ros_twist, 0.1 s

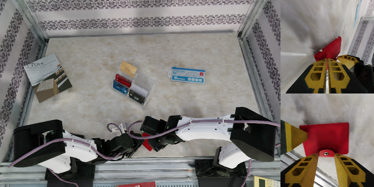R 116 -61 31, 16 16 -97, 66 -75 -1, 37. L 121 8 29, 43 -65 -62, 37 -51 78, 0. Camera -159 -12 942, 49 2 -87, -1 -100 -4

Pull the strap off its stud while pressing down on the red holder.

right_twist: {linear: {x: -0.004, y: -0.008, z: 0.002}, angular: {x: 0.49, y: -0.49, z: -0.01}}
right_gripper: {position: 0.032}
left_twist: {linear: {x: -0.003, y: 0.001, z: -0.001}, angular: {x: 0.00, y: 0.03, z: -0.01}}
left_gripper: {position: 0.000}
